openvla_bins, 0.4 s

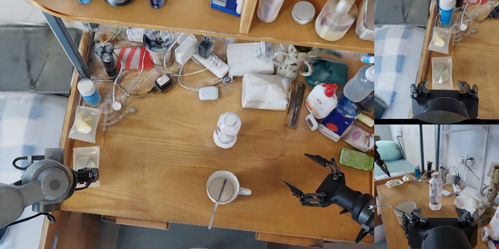R 268 109 1149, -68 -42 60, 64 -75 20, 89. L -286 128 1239, -1 0 100, 100 -3 1, 79. Camera 1330, 0 -26 -97

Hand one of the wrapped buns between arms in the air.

128 128 128 128 128 128 255 129 131 170 129 127 123 224
